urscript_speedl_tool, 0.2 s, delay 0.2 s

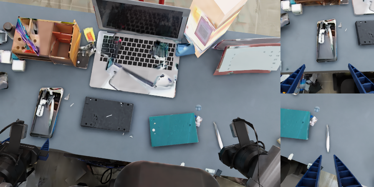R 295 1050 54, -8 96 29, 97 1 24, 27. L -360 1060 83, 8 81 58, 99 2 -16, 100. Camera 1163, 0 98 22, 100 0 0

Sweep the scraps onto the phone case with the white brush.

halt
